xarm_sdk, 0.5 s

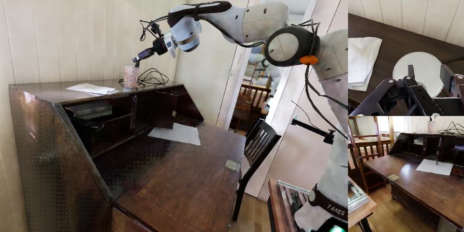R 878 -166 389, 76 29 -59, 35 -94 0, 42. Camera 353 587 434, 32 -89 -33, -91 -39 16
arm.set_servo_cartesian([878.0, -165.6, 389.0, -179.9, -54.1, 20.7])
arm.set_gripper_position(411)

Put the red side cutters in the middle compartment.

arm.set_servo_cartesian([824.2, -211.7, 424.8, -195.5, -51.3, 41.0])
arm.set_gripper_position(410)
